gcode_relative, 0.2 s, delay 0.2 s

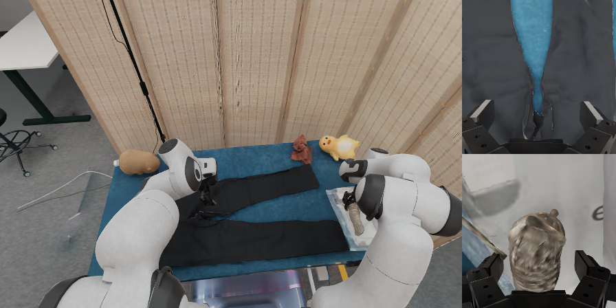R 458 -509 37, -35 6 -94, -17 -99 0, 71. L 437 160 259, 2 -34 -94, -100 -7 0, 85. Camera -40 70 1098, 63 1 -78, -1 -100 -3

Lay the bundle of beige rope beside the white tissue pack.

T1 G91 G1 X0.3 Y0.1 Z0.1 A0.0 B0.0 C0.0 S85.0
T2 G91 G1 X0.0 Y0.0 Z0.0 A0.0 B0.0 C0.0 S85.0
